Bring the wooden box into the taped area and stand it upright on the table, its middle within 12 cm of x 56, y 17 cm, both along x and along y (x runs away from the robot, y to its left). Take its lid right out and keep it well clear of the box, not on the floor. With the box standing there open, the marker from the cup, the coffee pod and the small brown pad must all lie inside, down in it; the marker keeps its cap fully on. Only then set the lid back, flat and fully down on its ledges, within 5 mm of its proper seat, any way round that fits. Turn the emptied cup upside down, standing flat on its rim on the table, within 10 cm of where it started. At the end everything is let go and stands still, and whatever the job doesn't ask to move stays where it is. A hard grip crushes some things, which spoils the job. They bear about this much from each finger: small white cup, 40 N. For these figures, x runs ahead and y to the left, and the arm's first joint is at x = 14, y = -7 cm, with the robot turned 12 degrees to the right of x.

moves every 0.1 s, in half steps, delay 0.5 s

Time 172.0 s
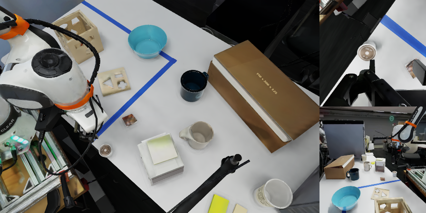C563 R449679318501600501509499600062e372528323

R510514485
R508508488
R505508489
R505508489
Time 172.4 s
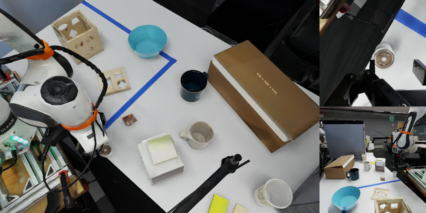C563 R450691311501600500520500598062e391530322

R504508491
R503506492
R502504494
R502502497
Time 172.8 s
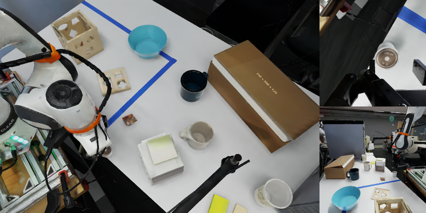C563 R451692310501600500521500598062e395530322

hold
hold
hold
hold
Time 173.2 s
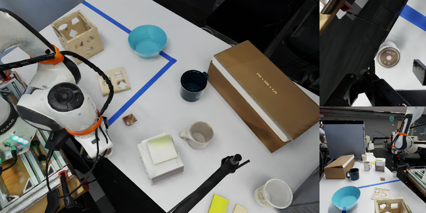C563 R451693309500600500520500598062e396531322

hold
hold
hold
hold
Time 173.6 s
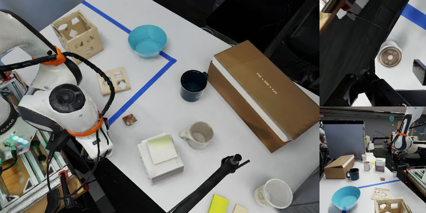C563 R452694309500600500520500598062e397531322

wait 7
R499504502
R499510502
R497514501
R496520499
R495526497
R495528497
R495530497
R497532498
R499530497
R501530496
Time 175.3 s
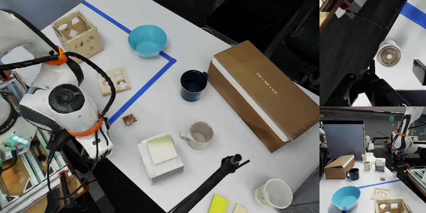C563 R452694309501600501521499598062e398531322

R502532497
R505530496
R504532498
R506532499
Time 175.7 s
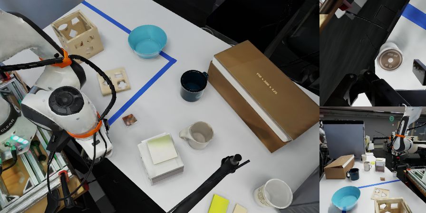C563 R451697309501600501521499598062e402533322

R504530498
R504528498
R504524498
R506520499
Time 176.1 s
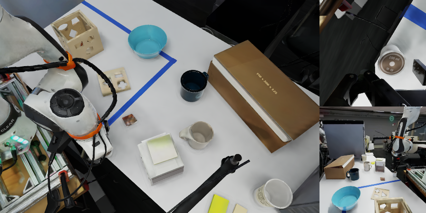C563 R451699309501600500520500598062e405534322

R506518499
R506514499
R503514499
R503512499
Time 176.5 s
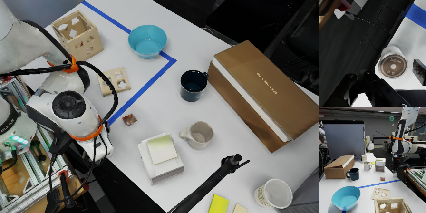C563 R451702309501600500520500598062e408536321

R503512499499500502474
R503510499499500502474
R503508499499500502477
R503506499500500500487
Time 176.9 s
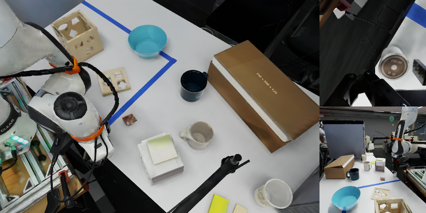C563 R451702309501600500520500598062e410536320

R500502500500500500494
R498502499500500500494
R498502499500500500494
hold
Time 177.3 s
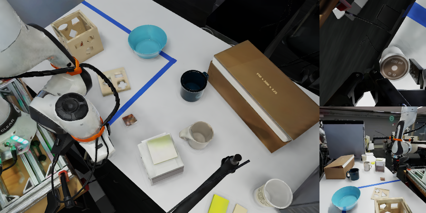C563 R451703309500600500520500598045e411537320

hold
hold
hold
hold
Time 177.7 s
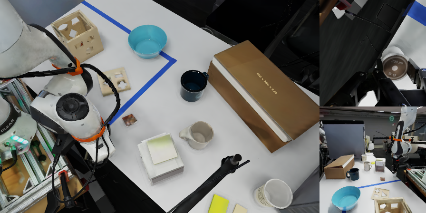C563 R452704309500600500520500598041e412537320

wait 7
R497484501500500500460
R497464501
R497416501
R497370505
R502336533503502502490
R502318559506504502490
R509326602505502503490
R516340628504498505490
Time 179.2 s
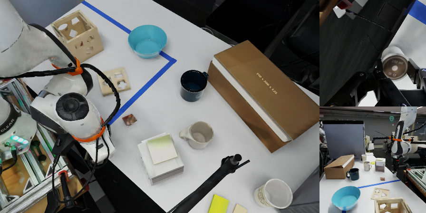C563 R452703308500600499520501598041e409536321

R513366650502496508490
R506386658501496510490
R481416663499498512490
R461438664498500513490
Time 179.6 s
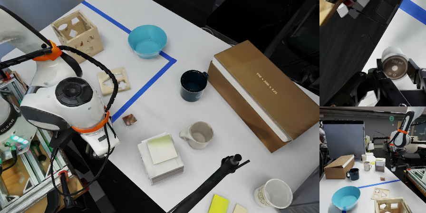C563 R456685310498600500519501598041e390530321

R435462666498500513490
R418474667498500513490
R408482664498500513490
R403484664498500513490
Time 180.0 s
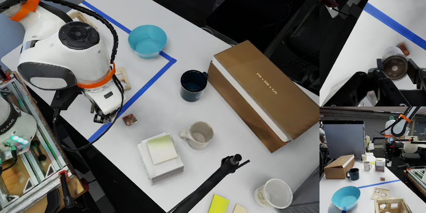C563 R460667332496600502515499599041e371528322

R404486662496500514490
R406488663496500514490
R409492665496500514490
R412494665496500514490
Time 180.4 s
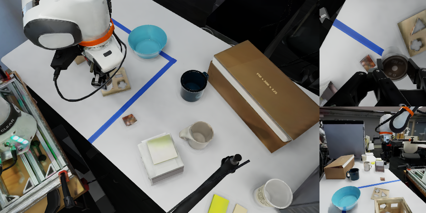C563 R453663359491600503512498599041e369528324

R414496666494500516490
R414498666494500516490
R418498659494500516490
R423498653494500516490
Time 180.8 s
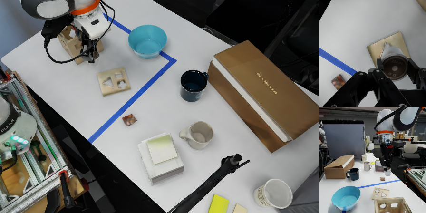C563 R440661385486599504509498600041e370528327

R436498628493502514490
R448496607494502513490
R463494574493502510490
R473492547493504507490
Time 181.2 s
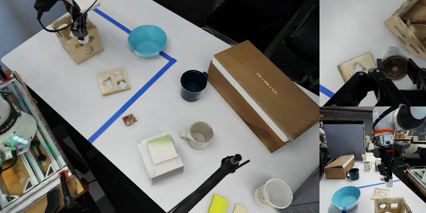C563 R427661411482598504506497600041e376528334

R484490521491504506490
R491488503491504503490
R494488494492504502490
R495486489493504500490
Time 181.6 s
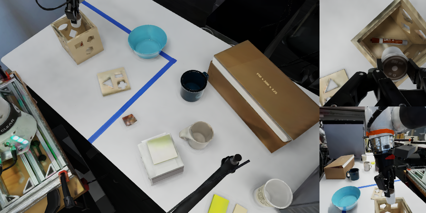C563 R418662431477597504504496600041e383530343

R494486487493504500490
R494486487491504499490
R496486488493502500490
R498488489
